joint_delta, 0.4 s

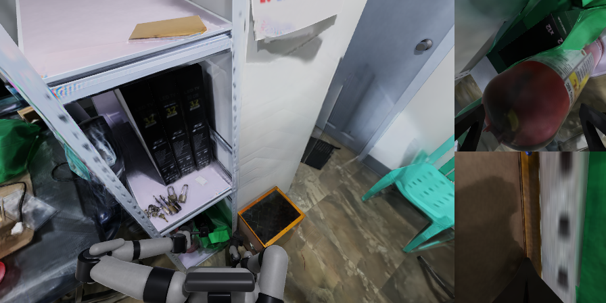R joints -6 -9 -102 -10 -109 68 -51, 400 -78 215, 94 -26 -22, 27 96 2, 0. L joints -85 72 -113 -141 14 53 4, 302 185 523, 58 2 -82, -82 2 -57, 89. Camera -88 -32 1579, 64 2 -76, 1 -100 -2

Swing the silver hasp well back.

R423565355315524496286515
